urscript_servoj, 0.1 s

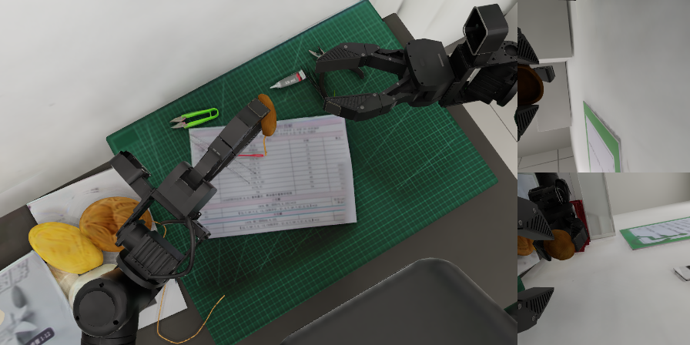R joints 14 -91 31 -116 -79 -41 42, 376 -178 252, 36 93 4, 92 -35 -18, 60. L joints -5 29 -24 -116 119 36 4, 385 -76 250, 30 -94 12, -12 9 99, 50. Camera 166 48 909, 21 -12 -97, -49 -87 0
servoj([0.2528, -1.5831, 0.5464, -2.0322, -1.3744, -0.7129, 0.7270]) # right
rq_move(113) # right
servoj([-0.0885, 0.5062, -0.4255, -2.0181, 2.0827, 0.6300, 0.0648]) # left
rq_move(138) # left

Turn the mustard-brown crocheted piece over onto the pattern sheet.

servoj([0.2818, -1.7815, 0.6244, -2.0501, -1.4377, -0.7724, 0.6811]) # right
servoj([-0.1406, 0.5530, -0.4333, -1.9807, 1.9998, 0.7047, -0.0025]) # left
rq_move(237) # left
